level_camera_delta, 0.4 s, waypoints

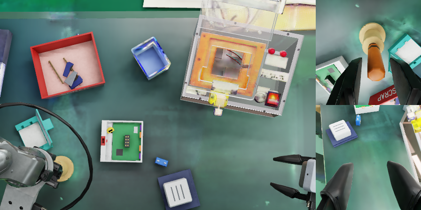R 225 724 -13, -80 57 19, 23 0 97, 40. L -195 757 -5, -1 100 -2, -91 0 42, 33. Camera 859, 1 99 15, 100 -1 0

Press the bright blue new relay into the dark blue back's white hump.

R500500500500500500499 L517455504507500494501
